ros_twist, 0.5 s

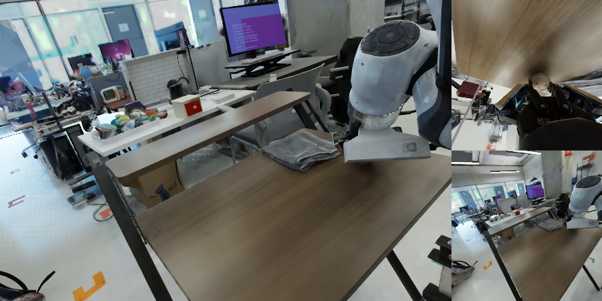R 608 -139 20, 35 -42 -83, 76 65 -1, 41. Camera 285 426 357, 79 -46 -40, -57 -80 -20

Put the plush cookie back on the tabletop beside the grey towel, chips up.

twist: {linear: {x: -0.001, y: -0.001, z: 0.000}, angular: {x: 0.00, y: 0.00, z: 0.00}}
gripper: {position: 0.000}
